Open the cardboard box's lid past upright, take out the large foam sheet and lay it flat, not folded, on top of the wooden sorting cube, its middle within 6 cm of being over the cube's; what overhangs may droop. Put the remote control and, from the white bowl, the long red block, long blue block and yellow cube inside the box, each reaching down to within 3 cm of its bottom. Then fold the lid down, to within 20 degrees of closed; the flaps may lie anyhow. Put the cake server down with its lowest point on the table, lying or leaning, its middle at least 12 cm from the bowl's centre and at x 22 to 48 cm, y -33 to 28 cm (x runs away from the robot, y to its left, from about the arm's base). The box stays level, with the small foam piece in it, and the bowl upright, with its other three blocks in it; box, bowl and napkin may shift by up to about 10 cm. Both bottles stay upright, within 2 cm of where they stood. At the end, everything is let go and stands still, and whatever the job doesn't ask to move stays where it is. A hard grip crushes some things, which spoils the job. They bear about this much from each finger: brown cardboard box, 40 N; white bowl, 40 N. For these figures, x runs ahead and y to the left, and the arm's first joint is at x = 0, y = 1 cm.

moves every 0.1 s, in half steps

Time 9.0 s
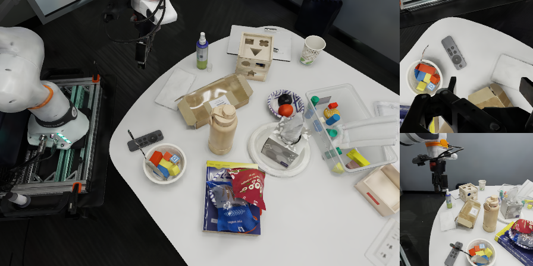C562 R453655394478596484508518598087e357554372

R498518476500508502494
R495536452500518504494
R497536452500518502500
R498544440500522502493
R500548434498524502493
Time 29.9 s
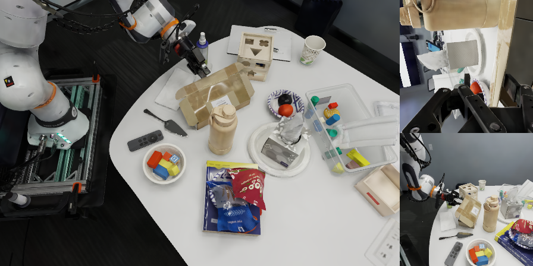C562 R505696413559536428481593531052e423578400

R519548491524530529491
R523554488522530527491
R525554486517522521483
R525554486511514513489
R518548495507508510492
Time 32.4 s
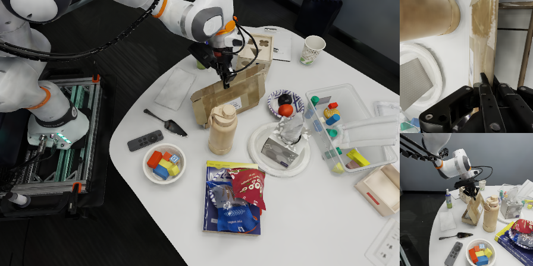C562 R522692398513596477455527585007e421568370

R499486458546498525493
R503490460546498525493
R508496465544498523493
R503502480531498520493
R499510488527498520493
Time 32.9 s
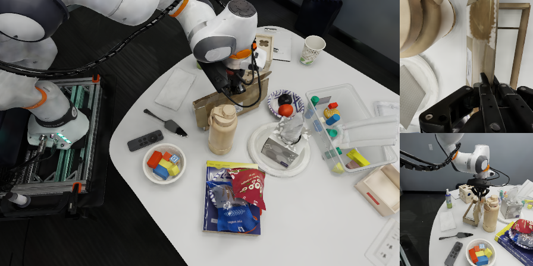C562 R525690389501600504454497589007e421569360

R496514496525496520493
R494516498525496520493
R494516494523498519493
R492516501517498515493
R490520503515498515493
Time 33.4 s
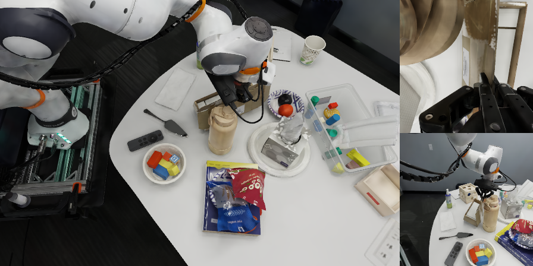C562 R527690385494598517454483587007e425573354

R488520507517498515493
R488520507519498515493
R488516507517498515493
R487514509513498513514
R483510513507498512509
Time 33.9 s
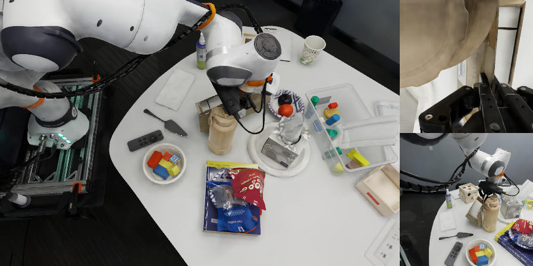C562 R529693384490596525455474585012e428576350

R481506517505498510523
R479500515503496508514
R479496511501498508511
R482494507
R488496501
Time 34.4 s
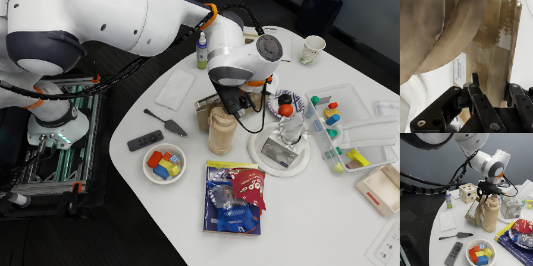C562 R527693386487596527455470584031e429578350

R492498497
R496500496
R496500496
hold
hold
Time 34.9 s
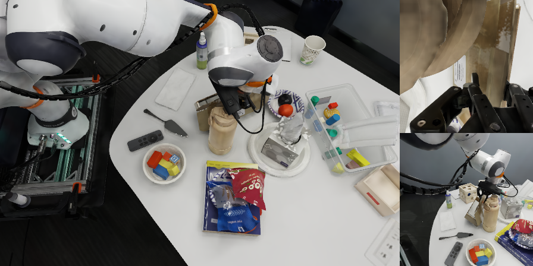C562 R527693386486595527455470584031e429578350

hold
R506502504490500495500
R516504507479500489500
R529504510467498484500
R537506516459498479500
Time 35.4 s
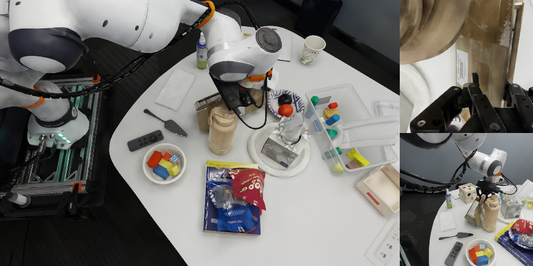C562 R528694387489598518455478587031e429577352

R543506515454498475500
R547506515454500475500
R555506513456500477500
R563506512459500481500
R569506512465500484500
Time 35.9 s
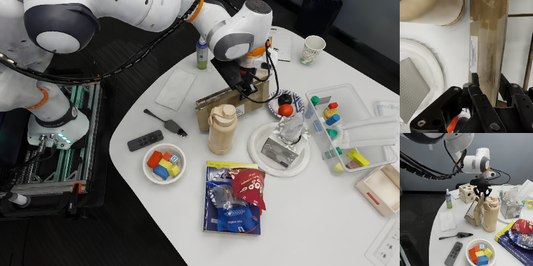C562 R535694391500600491454508588031e431577363

R569510512471500488500
R555514507480500493500
R542516501488498497500
R530514496494498498500
R524510494496498498478
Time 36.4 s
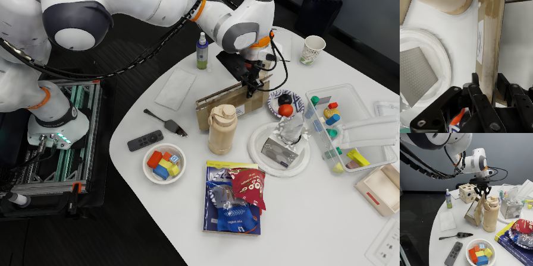C562 R541695392503598483455517588029e435581368

R518508495496498498478
R516508497496498498473
R512508501496498498482
R508506503498498500492
R504504504500500500493
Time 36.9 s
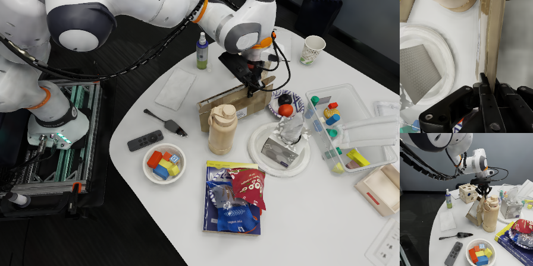C562 R543696392504598481454519587007e436582368

R500498502506500504493
R498492500512500507493
R494488498523502513493
R492486497533500516493
R492488495539500520493
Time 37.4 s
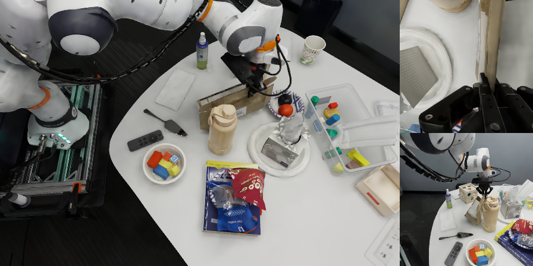C562 R543695391499599488455510589007e437584366

R492492497541500519493
R492496499541498519493
R490498505543498519493
R491502509543498517493
R491504511545498517493
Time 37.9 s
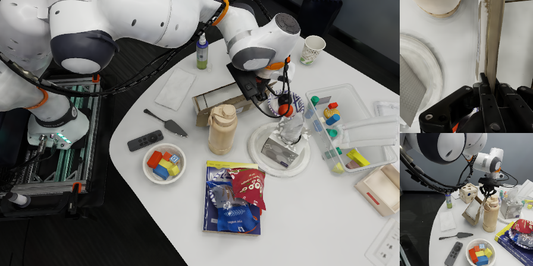C562 R541695389488599510457486589007e439587358

R493504510541498515493
R495504510539498514493
R499498512531498508493
R501494514522498505493
R501490516514498503493
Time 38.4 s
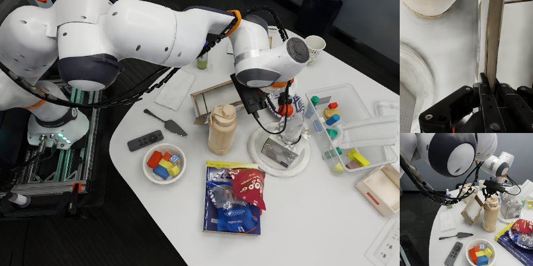C562 R541698388481595525460470586007e441593353

R499486518512498501493
R497484516510498499493
R497484514510498499493
R499486508508498499493
R498488500
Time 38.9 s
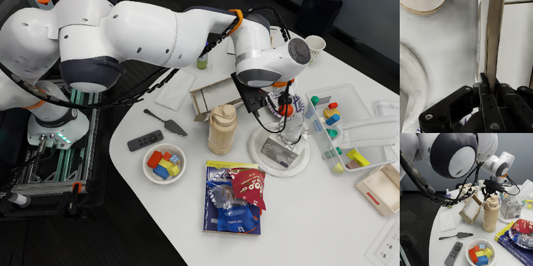C562 R541697390480594528459466585007e442593352

R498492496
R498496496
hold
hold
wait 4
R494498504488500495493
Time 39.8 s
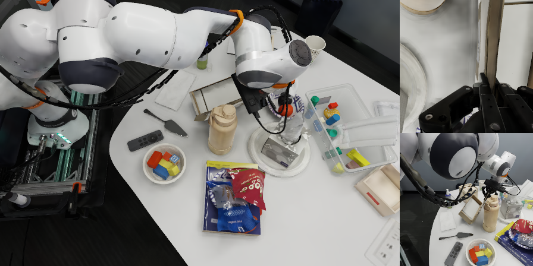C562 R541696390480593530459465584007e441593352

R493496510477500489493
R491494515467500484493
R491494515459502481493
R491496513454504477493
R491498509452504475493
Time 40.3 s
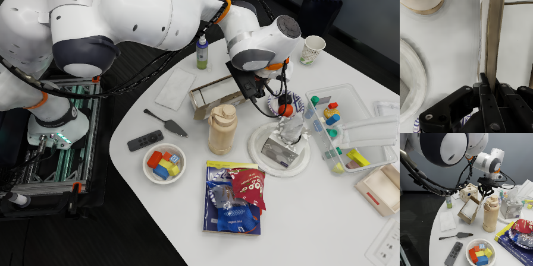C562 R539695395487598513456482588007e439587358

R490502505454504475493
R490504503456504477493
R492510501467504480493
R494514496473504484493
R497516490492502493493
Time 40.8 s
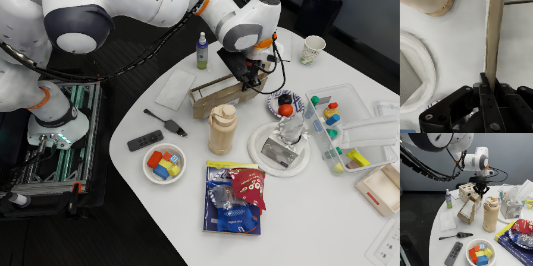C562 R538694398496600493455505589007e435581366

R499516484506502500493
R503516478516502505493
R505516478525502508493
R507514484529500510493
R511514489531500510493
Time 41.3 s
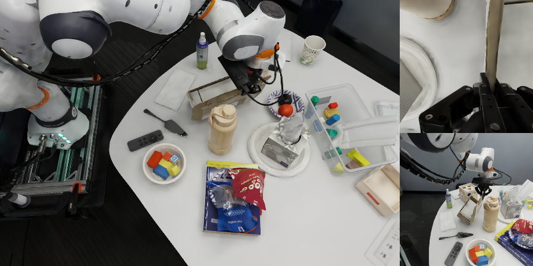C562 R537695394493600501457496590007e435581363

R514514495531500512493
R518512497531500512493
R522512499531498514493
R524514496531498514493
R524512500525500510493
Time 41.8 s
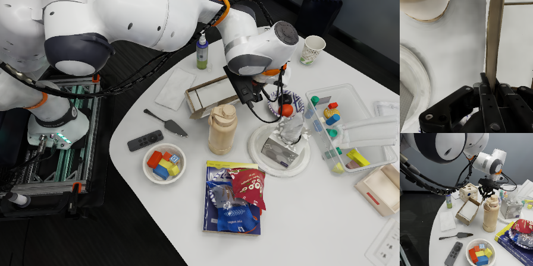C562 R537696391484597519458476587007e438586356

R522514501525500508493
R522516501525500508493
R520512503518500507493
R518512505512500505493
R516510507508500501493
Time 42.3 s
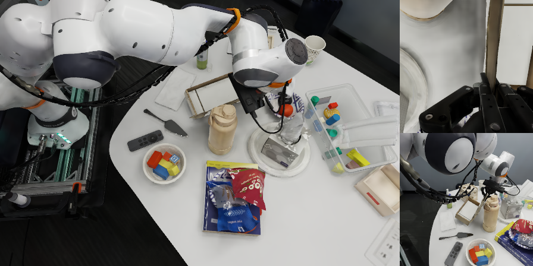C562 R539697389480594528459466585007e440591352

R515508509
R513508509
R512508507
R510510505
R508508503
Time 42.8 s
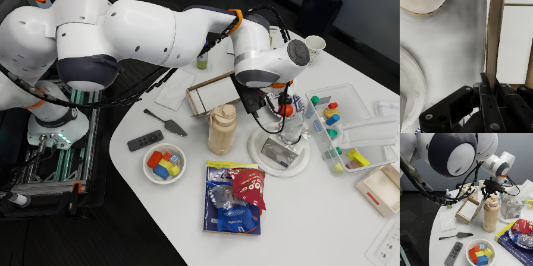C562 R540697390480593530459465584007e441593352

R504508502
R502506502
R500504502
R498504502
hold
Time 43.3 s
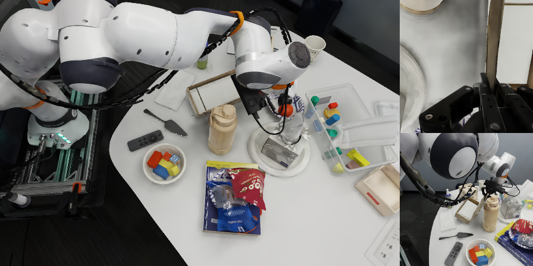C562 R541697390480593530459464584007e442594352

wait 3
R498494498
R500488498
R500480498
R500474496
R500468496
R500462494
R500462494
R500466494
R500470494
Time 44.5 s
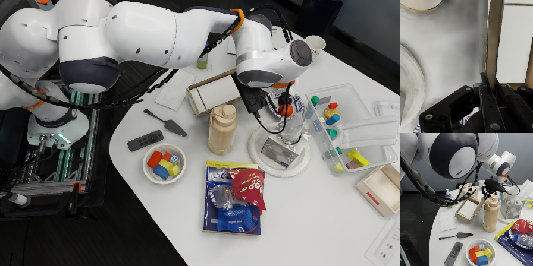C562 R541696391480593531459464583007e442593352

R498474494
R498474494
R498474494
R498478494
R498484494
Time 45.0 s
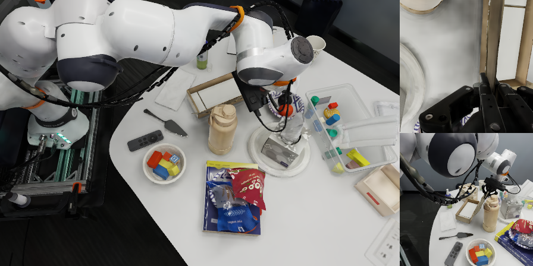C562 R541693390480593531459464584007e441592352

R498492494
R498500496
R498506498
R498506500
R498506500
R498506500
R498506500
R498506500
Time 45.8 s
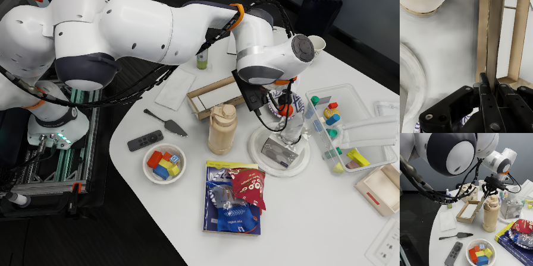C562 R541692390480593530459464584007e441592352

R500506500
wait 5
R502502502494500496493
R502502502490500495493
R502504502481502491493
R502504498473502488493
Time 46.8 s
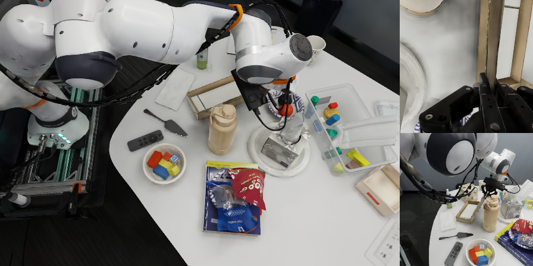C562 R541694391481594528459467585007e441591353

R500502496469500486493
R498498494467500484493
R495496492471500486493
R495496488475500488493
R495496486481500491493
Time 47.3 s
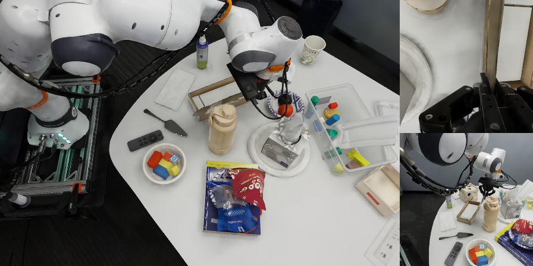C562 R541695392487598515457481588007e439587358

R495496484486500493493
R497496484490500495514
R497496484492500497509
R499496486492500497523
R499496492494500496514
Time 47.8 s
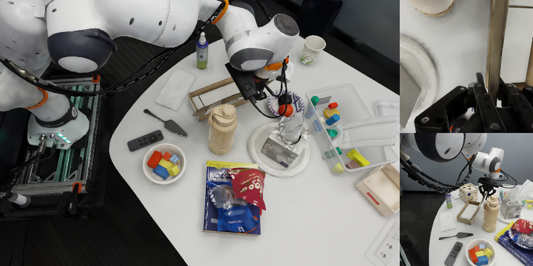C562 R541695390489599511457485589023e438586359

R500496498496500496512
hold
hold
hold
hold
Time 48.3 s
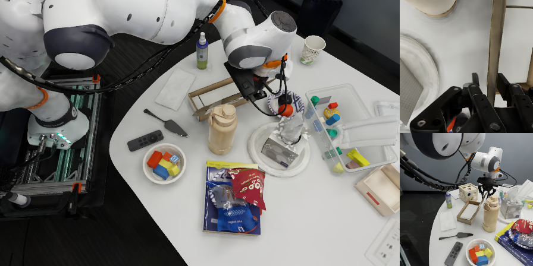C562 R540694390490599509457487589031e437584359

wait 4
R504464500
R508428495
R503398510500510502500
R492380527500520504500
R475406550500534504500
R460440565500544506500
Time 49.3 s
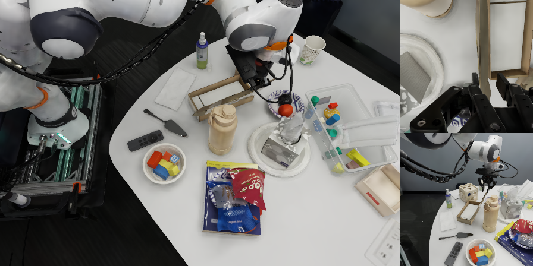C562 R541678393494599508467490594031e432579361

R448482559500550506500
R437510544498552506500
R437526524498554504500
R439532510498556502500
R438532504498556502500
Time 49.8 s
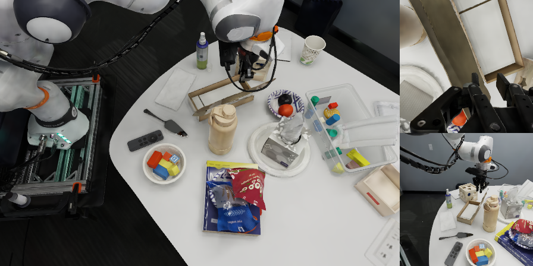C562 R533681400495600508499492600031e427573365

R436530504498556502500
R436528506498556502500
R437528510498556500500
R437528510498556500500
R435528510498556500500
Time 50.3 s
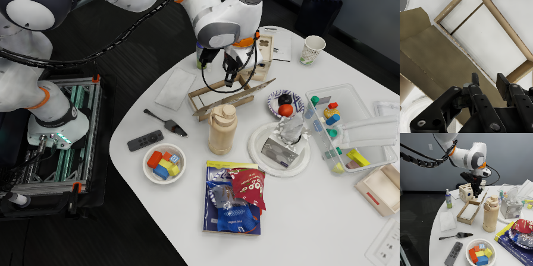C562 R524688400498600506534495594031e422569368

R437528510498556500500
R437528510498556500500
R439528510498556502500
R439530510498556502500
R441530510498556502500
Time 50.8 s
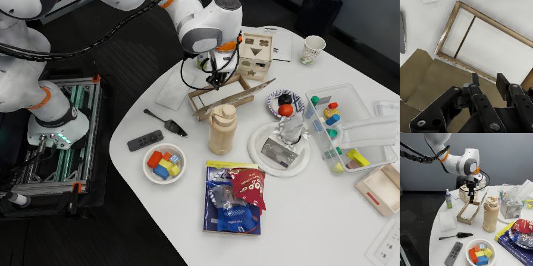C562 R514694401500600504564498577031e417566370

R440530508496556500500
R440534508496556500500
R444536508496554500500
R458526505496538500500
R470528502496524500500
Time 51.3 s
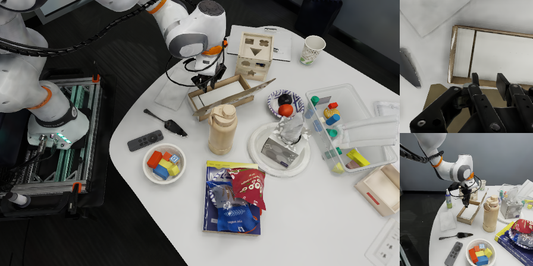C562 R505701403500600502585499552031e415564373

R482528501498516500500
R488530501498510500500
R492530503498508500500
R494530504500506502500
R496530506
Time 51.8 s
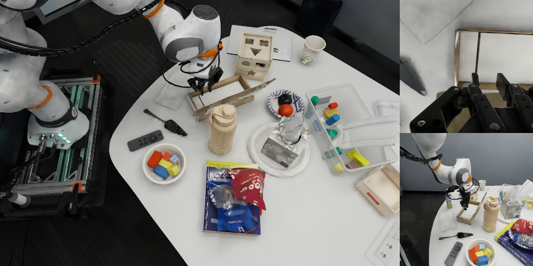C562 R502705402501600501589499546031e415564373

R498530506500504502500
R498532506
R498530506500504502500
R501524508
R503518508
